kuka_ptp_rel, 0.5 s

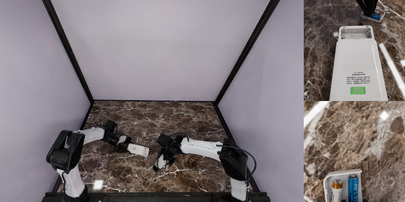R joints 60 117 81 -42 -15 -79, 196 -27 23, -11 30 -95, 70 70 14, 15. L joints -15 108 58 -34 58 84, 275 178 58, -17 -84 -52, -98 21 -2, 54. Camera -88 60 874, 69 -2 -72, -1 -100 3

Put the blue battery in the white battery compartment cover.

R: PTP_REL {A1 0.11, A2 2.81, A3 7.99, A4 -9.15, A5 0.64, A6 0.05}
R: GRIP(13.4)
L: PTP_REL {A1 -11.89, A2 27.91, A3 44.07, A4 -20.86, A5 0.27, A6 5.04}
L: GRIP(43.9)
